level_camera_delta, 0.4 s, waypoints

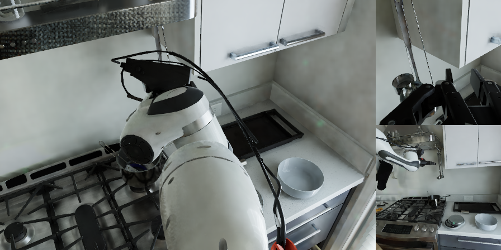R -26 468 751, 20 16 97, 98 4 -21, 30. Camera 1035, 0 64 76, 100 0 0

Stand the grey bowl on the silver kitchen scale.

R578561429492542539501
